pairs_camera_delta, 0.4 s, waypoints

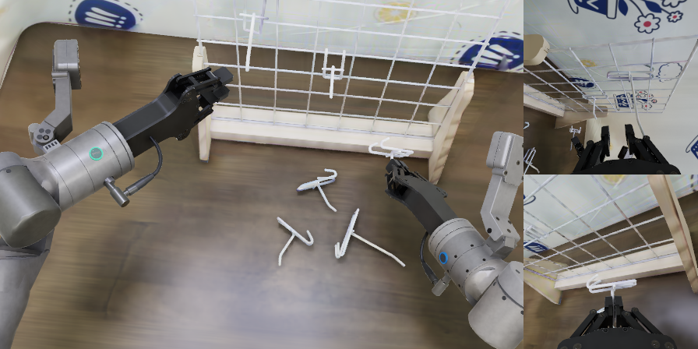R 179 -11 870, -32 -58 75, 83 20 51, 3. L -46 -101 733, 73 -51 45, 18 -50 -85, 20. Camera 905, 0 -43 -90

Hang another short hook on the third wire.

R: position x=-16 y=-29 z=-33 rotation rx=-4.2 ry=-19.3 rz=+12.0 grip=-3 | L: position x=+19 y=+62 z=+42 rotation rx=+11.2 ry=-15.8 rz=+14.7 grip=+1
